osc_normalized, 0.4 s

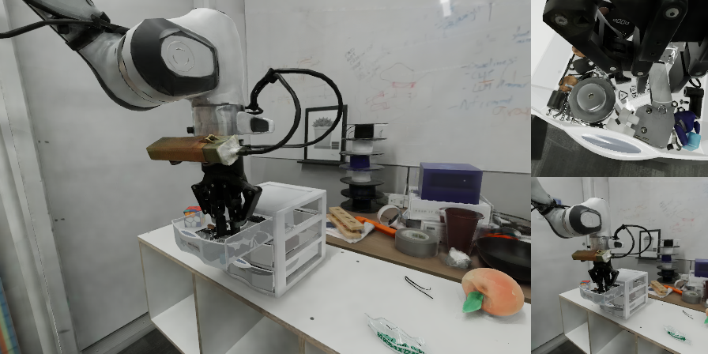R 570 -18 140, 1 0 -100, 22 -98 0, 28. Camera 306 -336 318, 75 64 -19, 64 -77 -4

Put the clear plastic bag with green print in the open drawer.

[0.000, -0.001, 0.132, 0.000, 0.000, 0.000, 0.30]
